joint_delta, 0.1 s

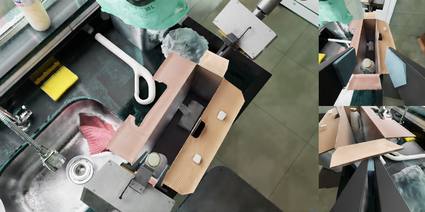R joints -6 42 143 61 -2 58 -118, 492 -320 203, 12 81 -57, 99 -14 1, 0. L joints -145 -89 139 -107 -59 81 2, 421 31 301, 13 -78 -62, -99 -16 0, 47. Camera 357 86 940, 21 -25 -94, -76 -65 0

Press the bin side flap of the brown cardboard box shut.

R522496493516492495517500 L513495509509515489510501
